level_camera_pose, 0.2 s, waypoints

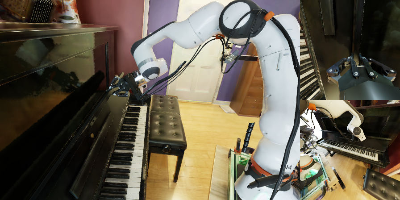R -192 359 829, -84 54 1, -54 -84 2, 23. Camera 588, 4 42 91, 100 -10 0
R452590457416554501446416502023

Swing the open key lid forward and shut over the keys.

R467587457406534502466406501000
